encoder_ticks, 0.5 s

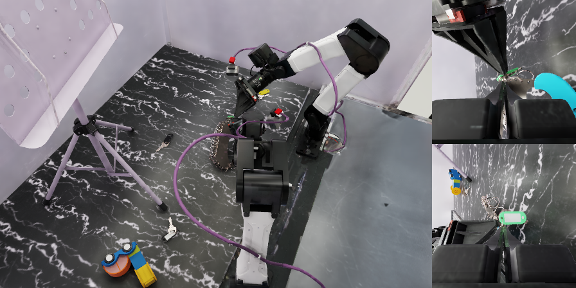R joints -9 72 28 -3 -52 21, 264 -203 96, 52 72 -46, 14 -61 -78, 2. L joints -67 114 57 39 -4 64, 253 -169 93, 44 -84 -33, -50 7 -86, 2. Camera -4 472 844, 28 -55 -79, -89 -45 0
1951,2871,2364,2012,1451,2290,2,1286,3344,2691,2489,2001,2779,2

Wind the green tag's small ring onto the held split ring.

2051,2766,2392,1899,1637,2173,0,1285,3344,2693,2493,1996,2780,0
